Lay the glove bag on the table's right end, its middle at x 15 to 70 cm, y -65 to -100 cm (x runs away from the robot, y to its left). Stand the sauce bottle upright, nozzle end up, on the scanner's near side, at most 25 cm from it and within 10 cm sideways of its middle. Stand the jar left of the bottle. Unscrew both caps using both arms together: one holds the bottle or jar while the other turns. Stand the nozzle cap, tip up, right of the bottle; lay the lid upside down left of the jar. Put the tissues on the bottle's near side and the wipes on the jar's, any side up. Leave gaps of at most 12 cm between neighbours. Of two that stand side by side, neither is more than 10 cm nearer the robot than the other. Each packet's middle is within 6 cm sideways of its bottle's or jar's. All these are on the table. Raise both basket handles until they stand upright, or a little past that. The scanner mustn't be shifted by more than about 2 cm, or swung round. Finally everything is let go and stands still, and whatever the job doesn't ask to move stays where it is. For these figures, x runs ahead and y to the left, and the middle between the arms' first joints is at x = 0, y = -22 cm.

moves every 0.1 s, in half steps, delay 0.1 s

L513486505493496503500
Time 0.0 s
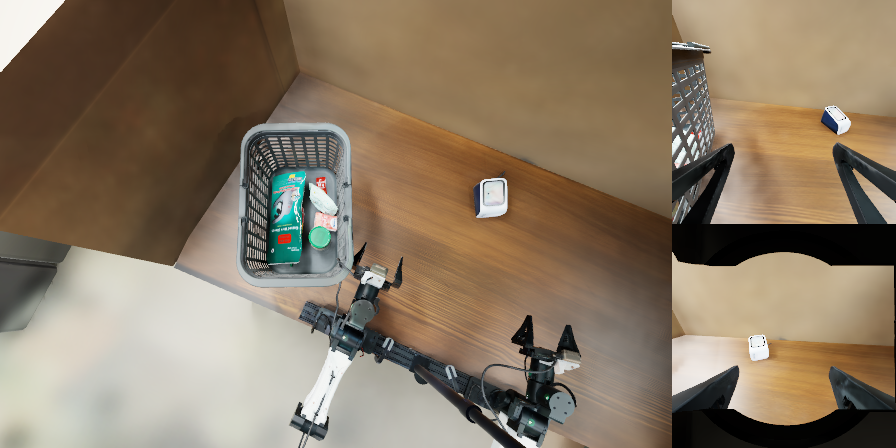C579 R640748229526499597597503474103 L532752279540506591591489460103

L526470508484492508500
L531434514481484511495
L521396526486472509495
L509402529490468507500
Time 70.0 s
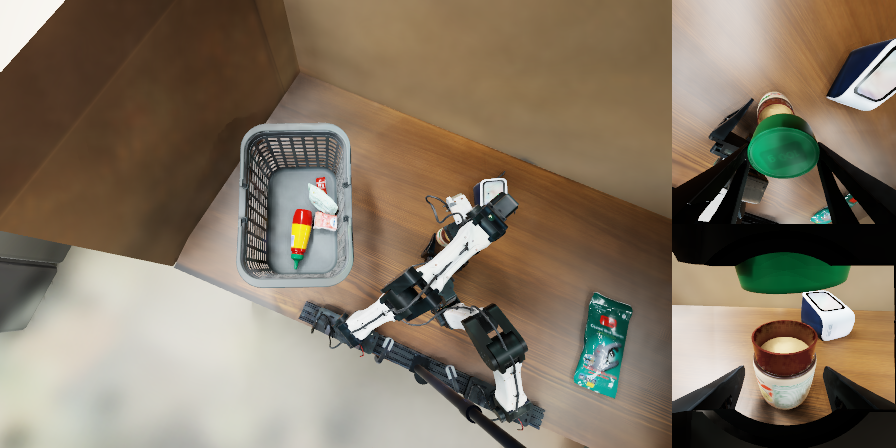C579 R589788289528516595596503471090 L591765294514598516591481536067

R502480462491486537500 L492466511534538484490
R503490474490480545500 L491468509534538484490
R506494480490476549500 L487468510534538484490
R511496481488476550500 L485468510534536484490
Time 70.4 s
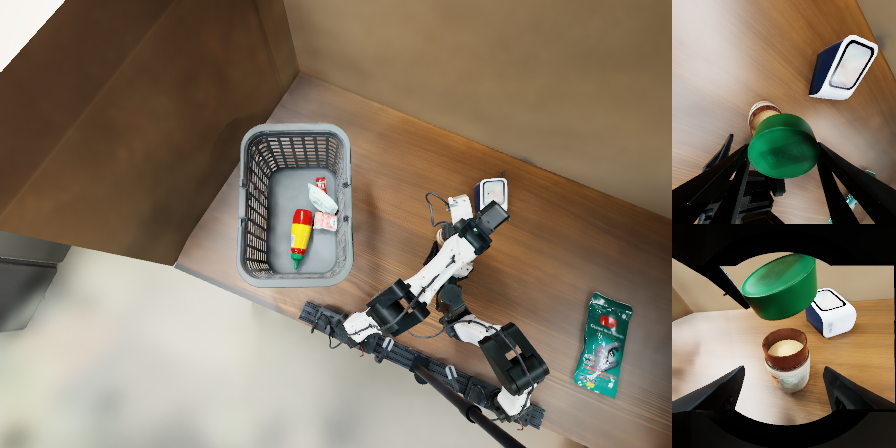C579 R590783284516525596596520479090 L591764295528592529593467515067

R508496481486474551500 L486468509534536484490
R507498481485474552500 L488470503534538484490
R504496480485472552500 L490470502534538484490
R504498480485472552500 L488472499533538482490
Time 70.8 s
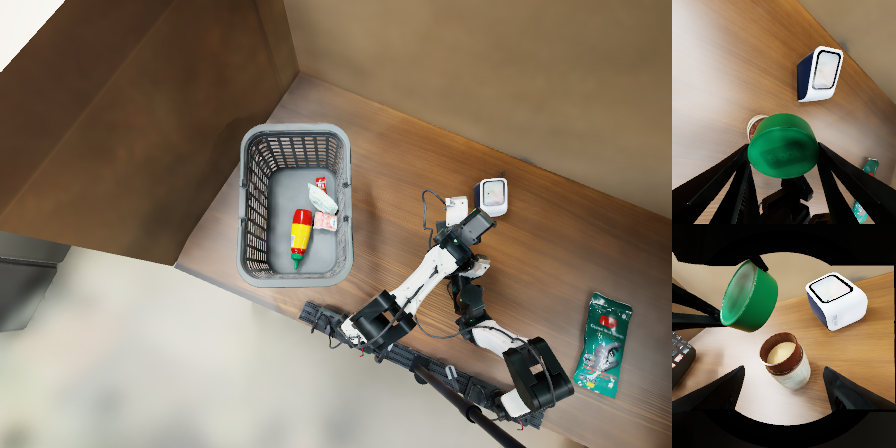C579 R594779283499531595590542487090 L589762297541582540590458493067

R505498478482470551500 L490472498533538482490
R504500476482470551500 L491472495533538482490
R501494475482470551500 L493472494534540484490
R496494473482470551500 L494472492534540484490
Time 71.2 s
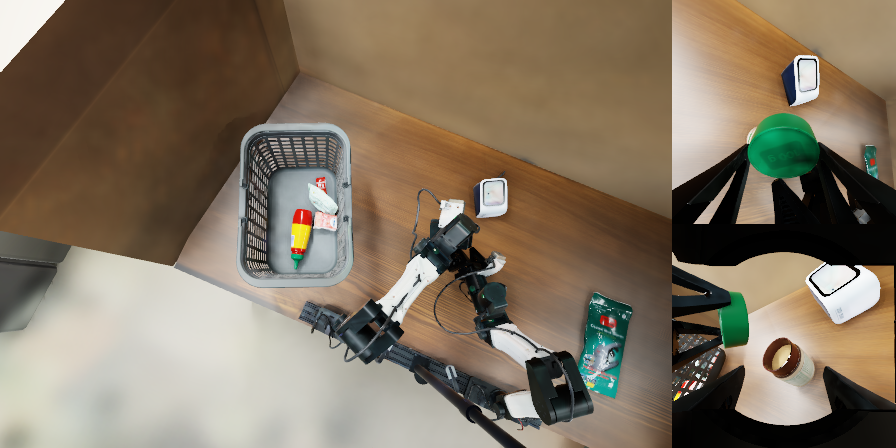C579 R598776283481534592578562493090 L587761298555570545583452471067

R495492471482468551500 L494470492536540483490
R494490474482468551500 L495470489536540483490
R493488475480468551500 L494470487536540483490
R489480481482468551500 L495470485536542483490
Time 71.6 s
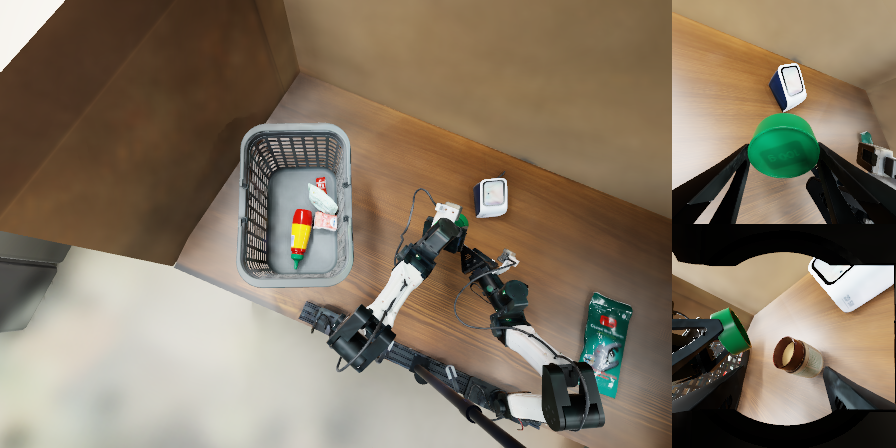C579 R600774280462535586561579495090 L585760298568556547573452451067

R488466488485468552500 L494470483538542482490
R488454497486470551500 L494468478538542482490
R487452500486470551500 L494470474538542482490
R481456502485470552500 L493470470540542481490
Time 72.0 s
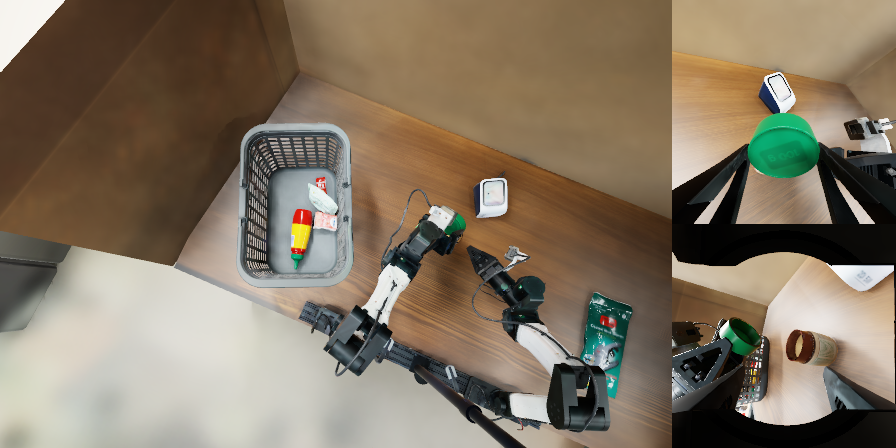C579 R601768280444528578541591497090 L583758297580541544559457432067

R479462503482470551500 L492470469541542483490
R477474507477470549500 L489474463541542483490
R476484511474470548500 L491476462539540484490
R482494509479478534500 L495486467528532489490
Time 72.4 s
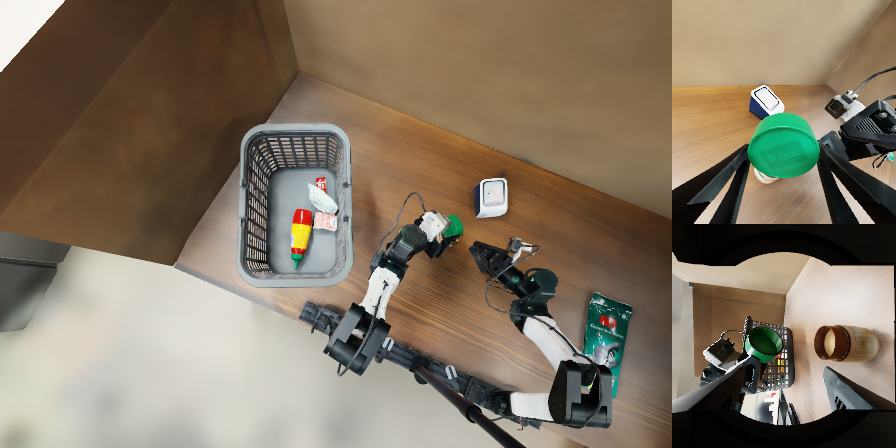C579 R598759283429517568519598496090 L580755295590524537543468416067

R484500508479480530500 L499494470521528492490
R486502509480482527500 L497498475519526493490
R488504512481484525500 L496500478519524493490
R490508511482486522500 L494500478517522494490
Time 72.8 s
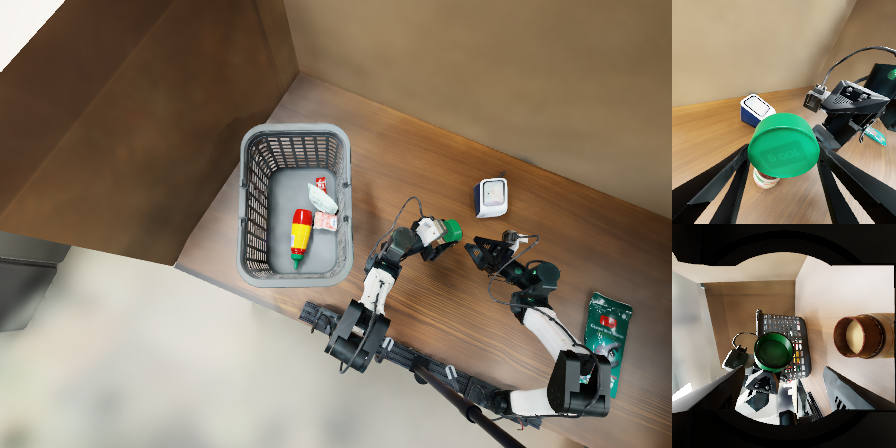C579 R595756284421510561506599491090 L579754292594516530533475409067

R493512508485490516500 L498500481514518496490
R493512508484492514500 L497498484514516496490
R492512511484492514500 L497498484513516494490
R489510514487490515500 L495500485514516493490
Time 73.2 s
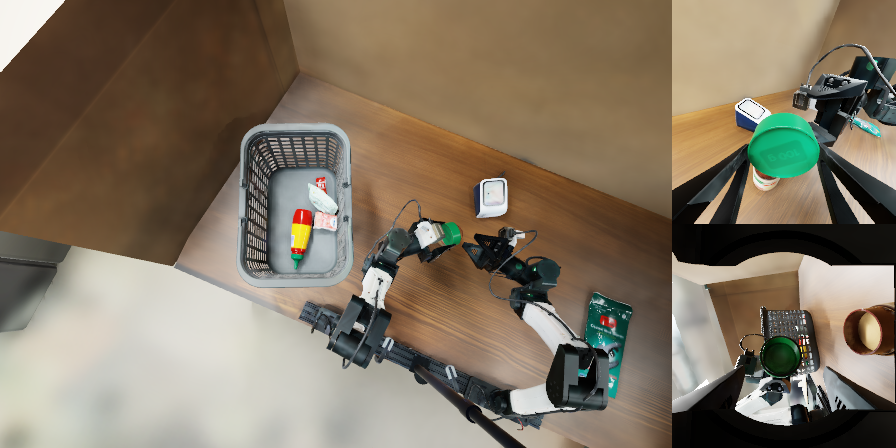C579 R594754285418507557499599487090 L579754290596512525527480406067

R490514511486492513500 L496502486512514497490
R494520507487494510500 L497504488508510498490
R495520504490496507500 L498498492506508499490
R496522506493496503500 L497498495504506498490
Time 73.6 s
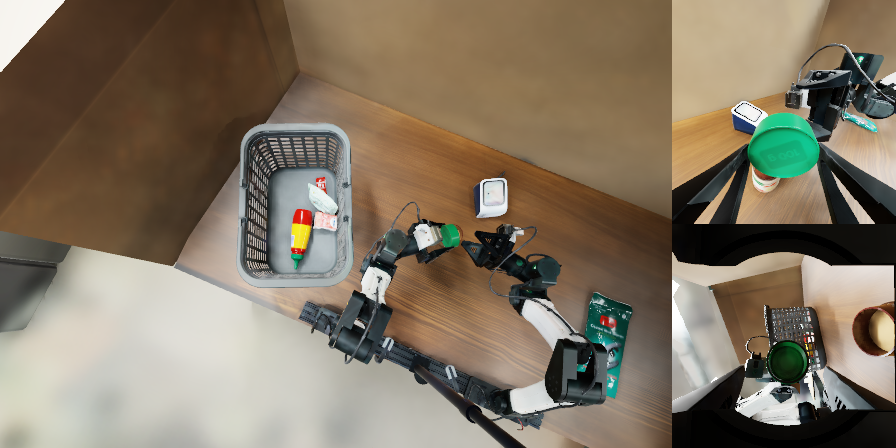C579 R594753286416504555494599484090 L578754289597510522523483404067

R498522505492498502500 L498498496504506498490
R498522505494498501500 L498498496504506498490
R497518504
R499514503
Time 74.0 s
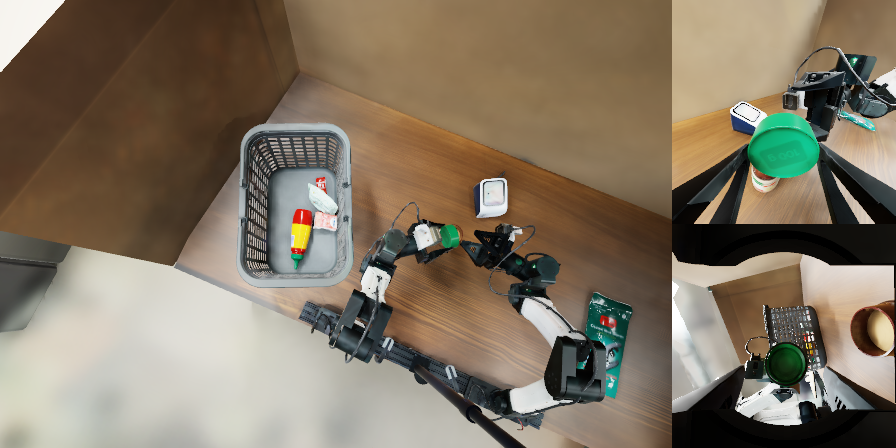C579 R594755287416505554494598482090 L578754288597510520521483404067

R498506501
hold
hold
hold
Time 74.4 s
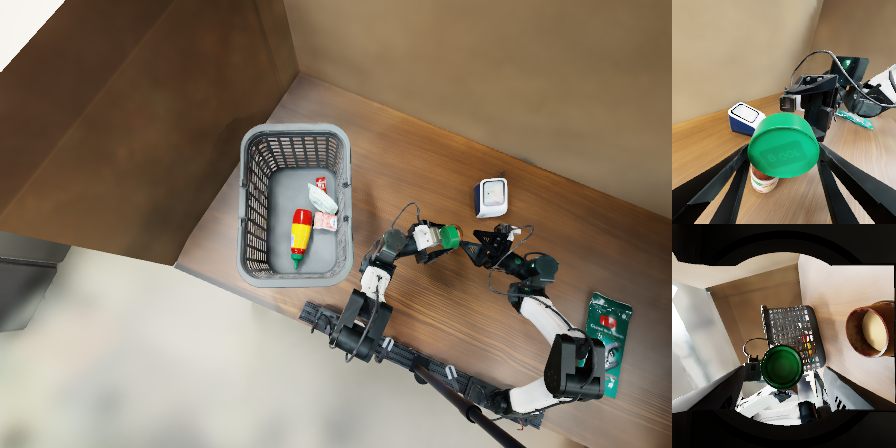C579 R594756287416505554494598481090 L578754288598509519520484403067

hold
R478498501
R459496502
R461496503
R468496506
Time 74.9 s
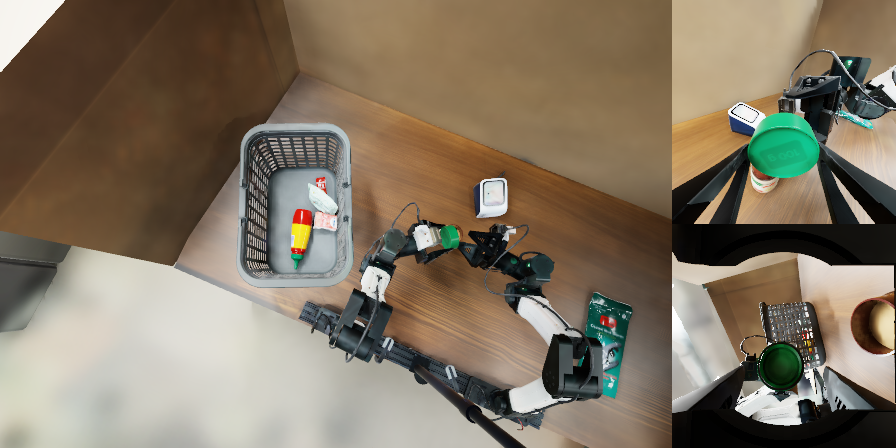C579 R588756286414505551494598481090 L578754288598509519520484403067

R476494511500506500500
R475494512502506499500
R481494511503506501500
R485496511500508500500
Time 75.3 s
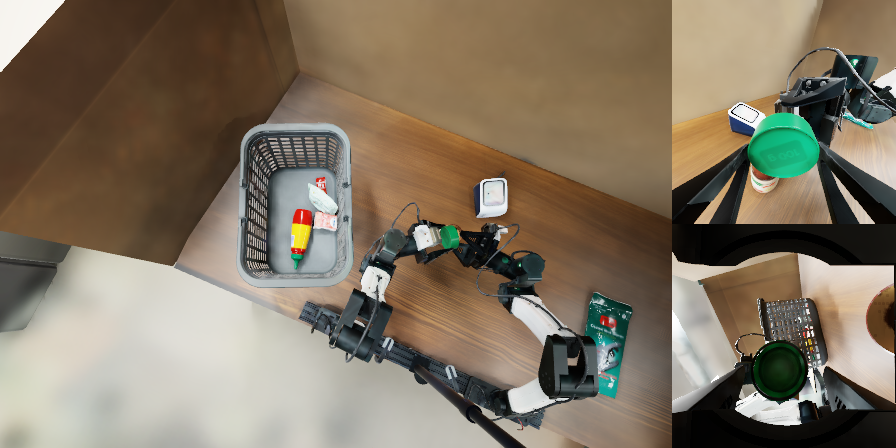C579 R583756287414505551495598481090 L578754288598509519520484403067

R487498510500508500500
R487496510502506499500
R487496510
R487496510
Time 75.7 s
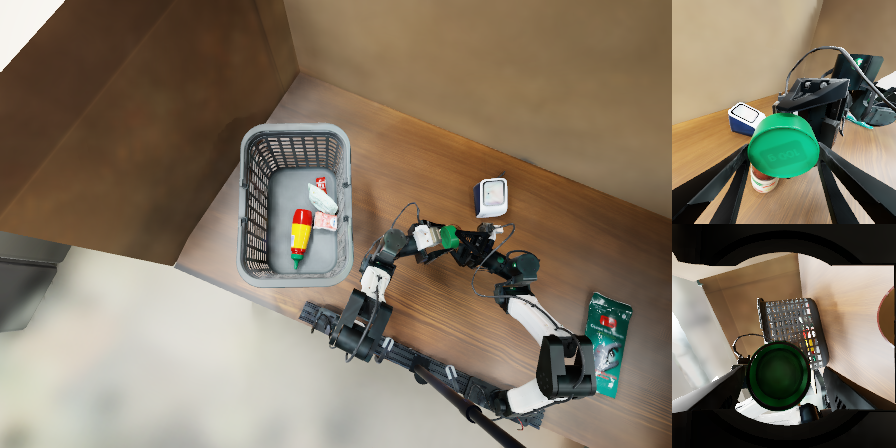C579 R581755287414505551495598481090 L578754288598509519520484403067

R487500510
R493502508
R499502507
R503502507
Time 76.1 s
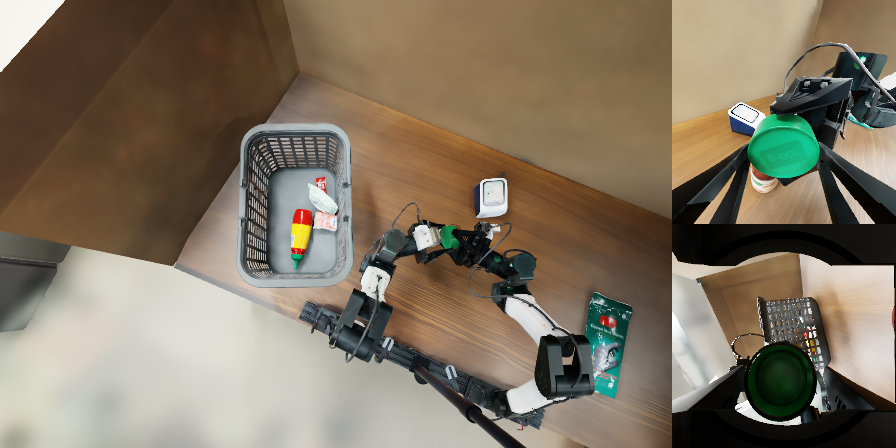C579 R579755288414505551495598481090 L578754288598509519520484403067

R503502507
R503502505498504501460
R503500505500504500460
R501502502498502501460 L501496502
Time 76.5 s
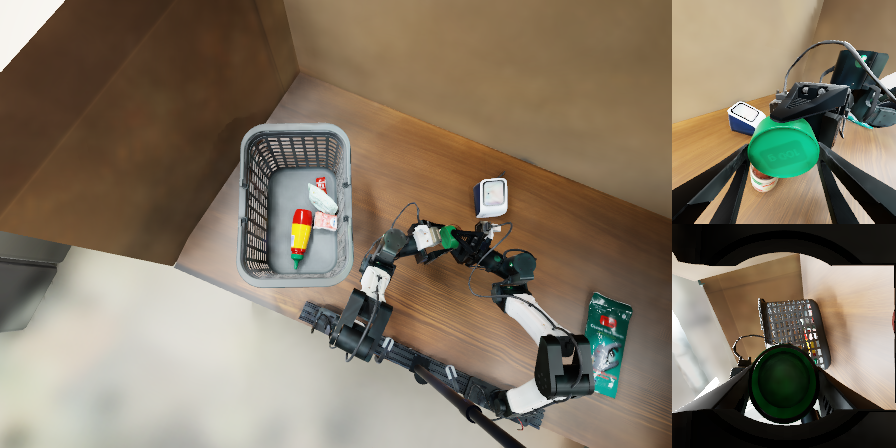C579 R579755288415505552495598482068 L578754288598509519520484404067

R501504502498502501460 L501496502
R501504502498502501460
hold
hold
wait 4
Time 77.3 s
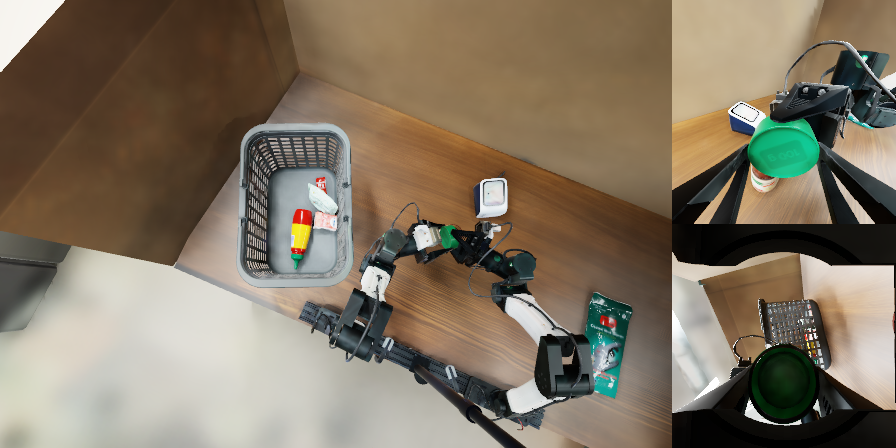C579 R579755288415505553494598482068 L578754288598509519521484404067

hold
hold
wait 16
L500498500500500500516
L500498500500500500516
